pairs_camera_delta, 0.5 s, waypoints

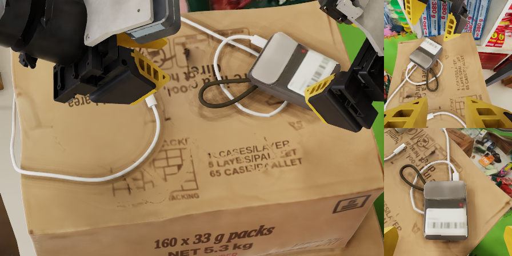R 149 -74 874, -62 -4 79, 50 -79 35, 92. L -33 -62 767, 78 21 59, 7 91 -40, 30. Camera 851, -4 -39 -92

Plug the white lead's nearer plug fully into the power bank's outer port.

R: position x=-4 y=-3 z=-21 rotation rx=+1.4 ry=-1.9 rz=-0.3 grip=+1 | L: position x=-1 y=+0 z=+0 rotation rx=+0.0 ry=+0.2 rz=+0.1 grip=-1
